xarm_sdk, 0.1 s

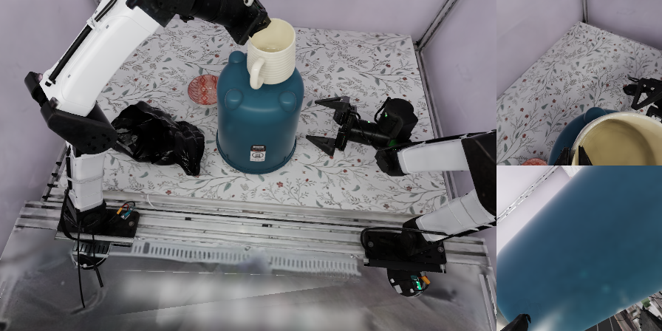R 273 -143 152, 26 96 -10, -58 7 -81, 94. L 341 9 377, 52 -59 -61, -80 -59 -11, 8. Camera -155 4 768, 42 2 -91, 8 -100 2
right.set_servo_cartesian([272.7, -142.9, 152.0, -97.1, 35.3, -19.5])
right.set_gripper_position(845)
left.set_servo_cartesian([340.7, 8.7, 377.2, -169.8, -51.6, -61.4])
left.set_gripper_position(71)

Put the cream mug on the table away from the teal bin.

right.set_servo_cartesian([272.6, -142.7, 152.2, -97.1, 35.2, -19.4])
right.set_gripper_position(848)
left.set_servo_cartesian([338.7, 11.5, 413.8, -167.2, -57.7, -63.5])
left.set_gripper_position(0)
